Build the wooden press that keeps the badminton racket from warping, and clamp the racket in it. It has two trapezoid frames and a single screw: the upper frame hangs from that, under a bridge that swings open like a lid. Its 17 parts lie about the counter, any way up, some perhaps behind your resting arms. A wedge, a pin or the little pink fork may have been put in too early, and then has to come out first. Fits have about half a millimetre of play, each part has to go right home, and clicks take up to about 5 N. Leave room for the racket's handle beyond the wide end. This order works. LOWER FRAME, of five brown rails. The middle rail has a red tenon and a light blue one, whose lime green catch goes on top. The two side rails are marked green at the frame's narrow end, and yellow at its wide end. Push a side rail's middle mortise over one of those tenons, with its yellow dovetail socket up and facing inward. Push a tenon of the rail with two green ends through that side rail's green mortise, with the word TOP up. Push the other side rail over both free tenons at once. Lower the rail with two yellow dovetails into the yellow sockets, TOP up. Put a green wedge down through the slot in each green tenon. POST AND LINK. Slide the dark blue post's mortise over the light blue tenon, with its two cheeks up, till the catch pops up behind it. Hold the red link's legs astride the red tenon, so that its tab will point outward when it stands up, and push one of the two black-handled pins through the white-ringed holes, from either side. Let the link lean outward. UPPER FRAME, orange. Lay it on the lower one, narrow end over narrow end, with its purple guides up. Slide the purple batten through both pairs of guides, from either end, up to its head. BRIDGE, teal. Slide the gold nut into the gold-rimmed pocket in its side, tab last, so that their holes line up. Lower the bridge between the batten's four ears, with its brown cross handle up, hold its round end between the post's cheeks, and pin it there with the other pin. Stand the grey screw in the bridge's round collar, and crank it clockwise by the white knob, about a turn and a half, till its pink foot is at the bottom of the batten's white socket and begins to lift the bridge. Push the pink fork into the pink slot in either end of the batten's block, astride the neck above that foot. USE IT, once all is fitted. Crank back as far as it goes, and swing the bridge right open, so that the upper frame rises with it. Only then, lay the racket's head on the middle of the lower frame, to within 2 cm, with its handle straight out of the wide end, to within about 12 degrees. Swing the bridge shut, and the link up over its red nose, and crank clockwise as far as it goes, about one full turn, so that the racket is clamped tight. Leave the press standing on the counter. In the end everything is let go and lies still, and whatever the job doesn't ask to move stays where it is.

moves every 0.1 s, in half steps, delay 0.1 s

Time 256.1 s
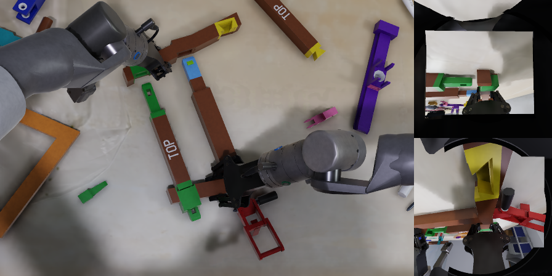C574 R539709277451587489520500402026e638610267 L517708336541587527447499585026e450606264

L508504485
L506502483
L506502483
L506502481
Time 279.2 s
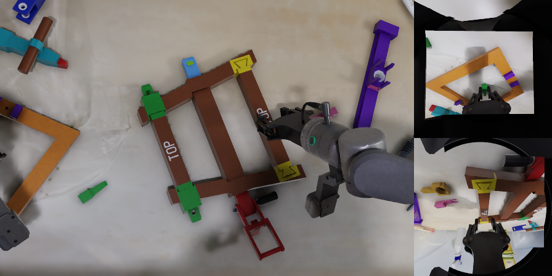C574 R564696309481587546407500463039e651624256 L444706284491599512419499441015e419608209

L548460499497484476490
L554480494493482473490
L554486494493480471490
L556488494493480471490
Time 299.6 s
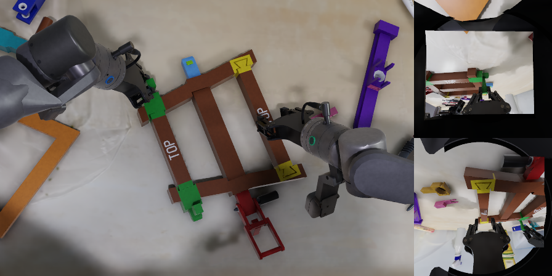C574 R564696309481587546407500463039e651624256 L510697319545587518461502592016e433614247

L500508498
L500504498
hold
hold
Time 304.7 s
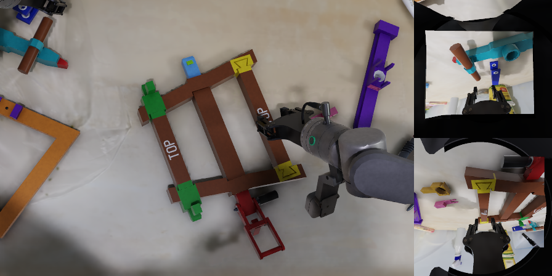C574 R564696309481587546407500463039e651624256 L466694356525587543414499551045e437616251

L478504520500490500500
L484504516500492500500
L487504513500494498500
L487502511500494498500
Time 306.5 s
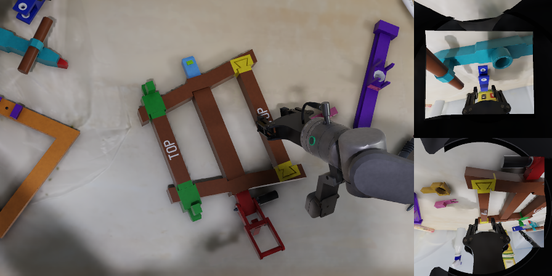C574 R564696309481587546407500463039e651624256 L459701364520587545409500541045e443620257

L502520502
L502522502
L502520502
L500518502
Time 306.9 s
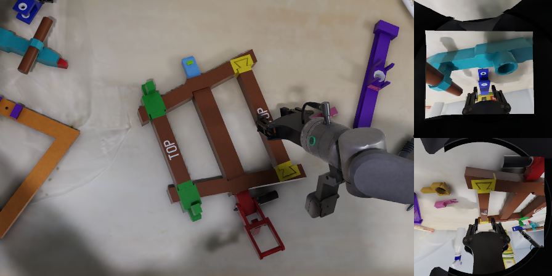C574 R564696309481587546407500463039e651624256 L460704365520587545409500541045e445621258

L500518500
L500518500
L502514500
L502508500500502500469
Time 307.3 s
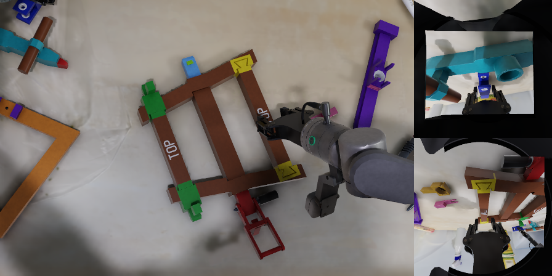C574 R564696309481587546407500463039e651624256 L460707366520587545409500541045e447623259

L500504498500502500469
L498504498500500500479
L498504498500500502489
L498504498500500502489
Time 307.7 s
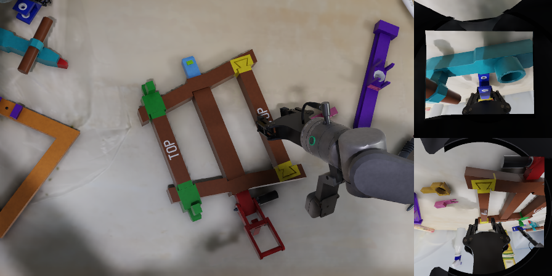C574 R564696309481587546407500463039e651624256 L460707366521587546409500542026e447623260

L500504498500500500489
L500502498
L500502498
L500504498
L500502498
L500502498
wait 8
R471504489494500497500 L502474498
R444508480487500495500 L504444496496498498490
R425506478487498495500 L506420503498496496490
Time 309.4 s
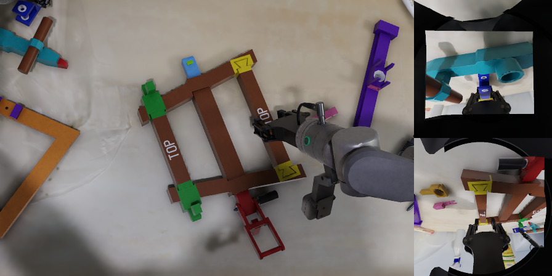C574 R561697307483589543407500463039e648624258 L460706364520588544409500541026e446622259

R455502489494498497500 L509434513
R453502489492500497508 L515444510499492492490
R444506484487502495508e436484539 L523444504493486489490
R425506480487498495506e420476545 L527432505493484487490
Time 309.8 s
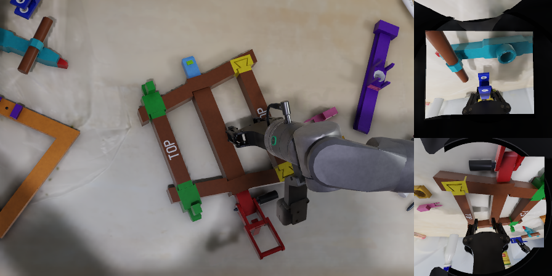C574 R549699303485592536407499463044e637626265 L461696363521589541407505536026e444618258

R457502493493498495500 L519450508497492492490
R486500500 L525458505495486488490
L534462498486478481490
Re495464511 L544462499484476478490
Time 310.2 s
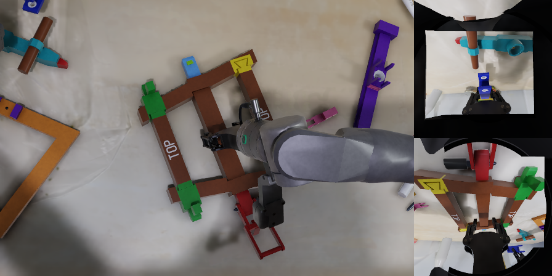C574 R542699301487594531407499462047e628623270 L465689362524590536404515524026e445616259

Re493456513 L540470500484474480490
R503496508 L538476498482472480490
L540480498482472478490e518486516
L536482500484472482490
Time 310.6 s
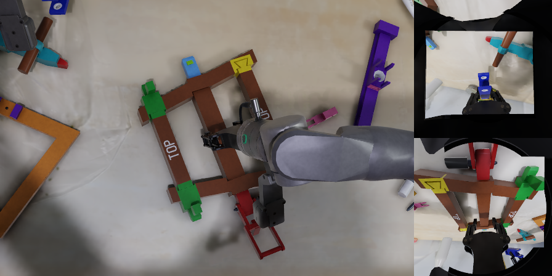C574 R542699301487594531407500462047e627618271 L474686360532591528406533502026e448617262

Re493462509 L528484499482474484490
Re491458509 L534486498482474480490
R503498506 L532486499482472482490
L532488499482472482490
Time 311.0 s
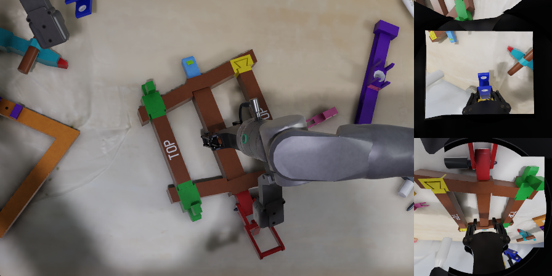C574 R542699301487594531407500462047e626614272 L481685358540589521413544478026e451616264

L534490496482474482490
Re492470505 L534492496482472482490
Re493468507 L534492494482472482490
R502498504 L538492494482474482490
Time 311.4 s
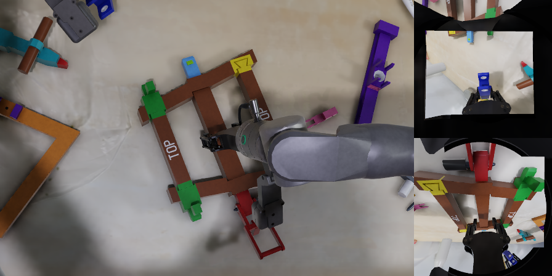C574 R542700301487594531407499462047e626613272 L488684356548586517426550454026e452616265

L536492494482474480490
L538490494482472480490
L538490494480472480490
Re492474505 L540490494482474480490
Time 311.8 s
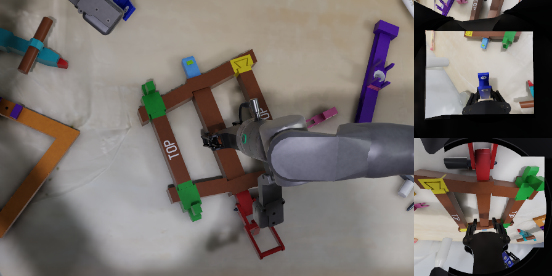C574 R542700301487594531407500463047e625611273 L496684353556581515445551434026e451618264

Re492474505 L540492496482474480490
R502496504 L538490494482474478490e489498493
L538490494482472478490e487496491
L532494495480472482490
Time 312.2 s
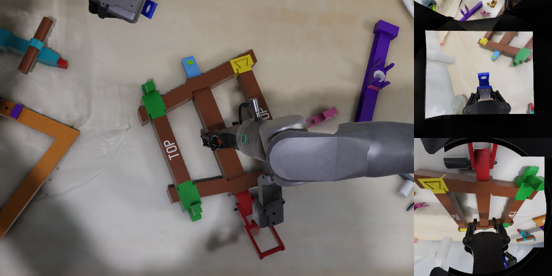C574 R542699301487594531407500462047e624608273 L504684351566574515467546418026e450620262

L537492492480474482490
L540492494482474480490
Re494482503 L540492494482472480490
Re494482503 L538494494482472480490
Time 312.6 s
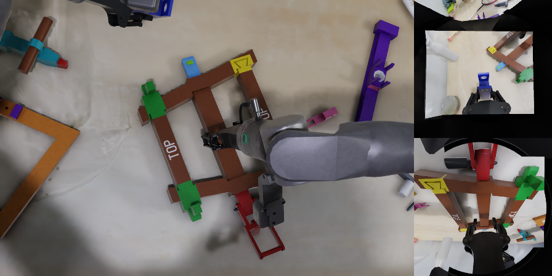C574 R542699301487594531407499463047e624608273 L511684349572567518490535407026e447622260

L538492494482474480490
L538496494482474478490
L538498494482472478490
L537504492480472480490
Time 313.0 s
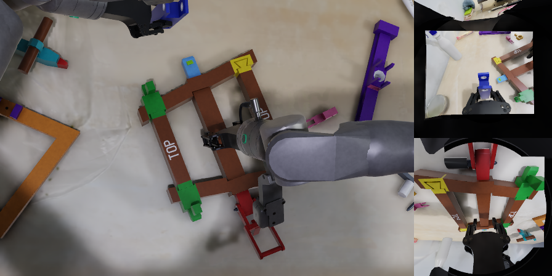C574 R542699301487594531407500462047e624606273 L518685347577559524513521403026e444625256

L537508492480474480490
L533520492484478482490
L526526495489482487490
L518522496491486491490
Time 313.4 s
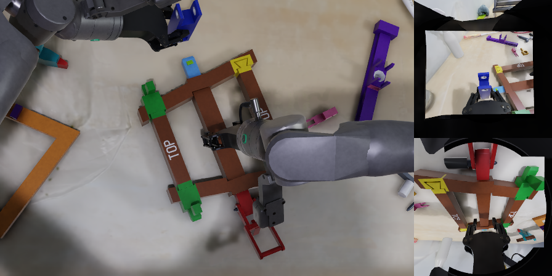C574 R542699301487594531407500462047e623605273 L525689345579553530532505405026e443630254

Re494488501 L514516499495494494490
Re494488501 L508514501
L505510506
L501510506500498498490
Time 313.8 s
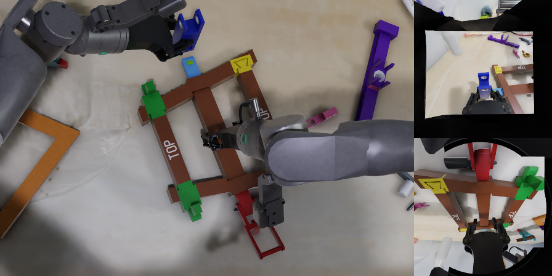C574 R542699301487594531407500462047e623604274 L527694344580552531536500407026e444633253

L501506506
L501506506
L503504506
L503506506
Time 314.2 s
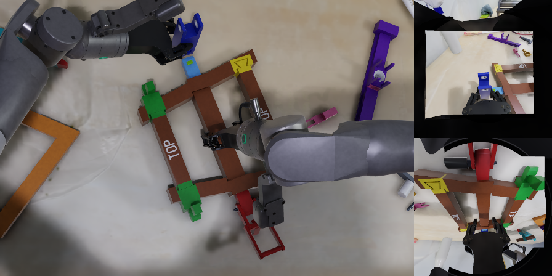C574 R542699301487594531407500462047e623604274 L527697343580551531536499407026e445634253

L501502506
L501498508e502508496
L501494508e500508496
L501492508
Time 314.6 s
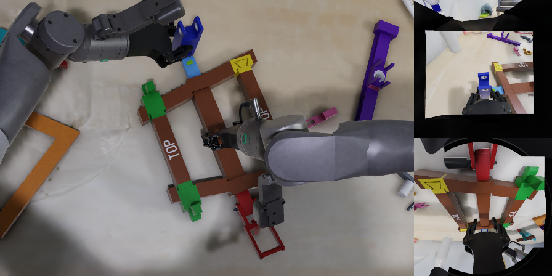C574 R542699301487594531407500463047e623604274 L527699343580551531536500407026e445636253

L499492506
L499492506
L501494506
L500494504
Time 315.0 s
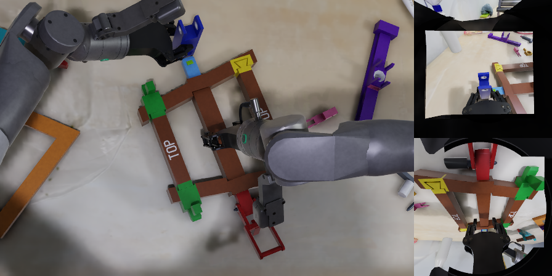C574 R542699301487594531407500463047e623604274 L527699343580551531536500407026e445636252

L500496504
hold
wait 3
R500516502
R498530504
